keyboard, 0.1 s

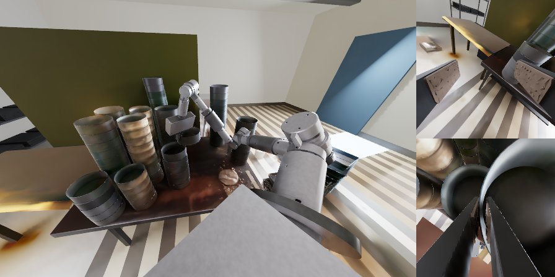R -175 373 590, -27 93 24, 70 2 72, 6. L -598 485 -22, -59 38 72, 65 -31 70, 78. Base. Head -40 32. Camera 747, 0 54 84, 100 -1 0

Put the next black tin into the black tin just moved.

R> a9 f2 s3 i1 l1 x6 B 0 0 -0.1
